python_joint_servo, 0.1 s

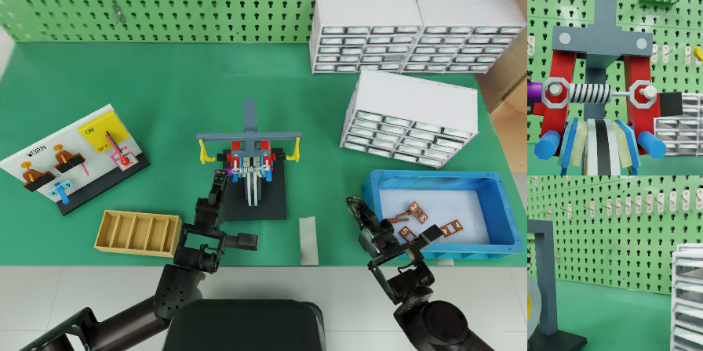R joints 32 -63 9 -133 -137 -16 5, 428 -225 237, 89 44 -13, -12 -5 -99, 0. L joints -9 36 -57 -119 -64 51 -1, 493 94 226, 98 -20 0, 0 -1 -100, 16. Camera 138 -19 990, 43 1 -90, 2 -100 0
right.servo_j([0.558, -1.096, 0.159, -2.316, -2.387, -0.286, 0.088])
right.gripper.move(0.000)
left.servo_j([-0.150, 0.630, -1.001, -2.081, -1.113, 0.885, -0.026])
left.gripper.move(0.016)

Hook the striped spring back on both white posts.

left.servo_j([-0.164, 0.680, -0.966, -2.079, -1.046, 0.807, 0.006])
left.gripper.move(0.000)
